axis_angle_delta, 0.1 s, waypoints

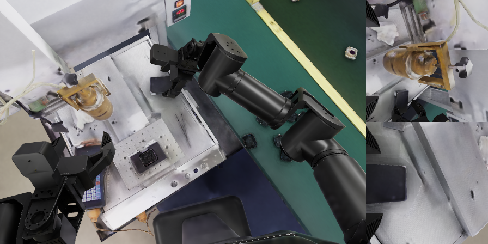R 553 25 -10, 9 52 -85, 99 -17 0, 84. L 371 233 211, 80 -12 -59, -13 -99 2, 94. Camera 208 38 754, 25 -6 -97, -23 -97 0

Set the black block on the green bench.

right position: 0.0 0.1 -0.3; rotation: 0.23 -0.94 0.23 0.4; gripper: 8.5
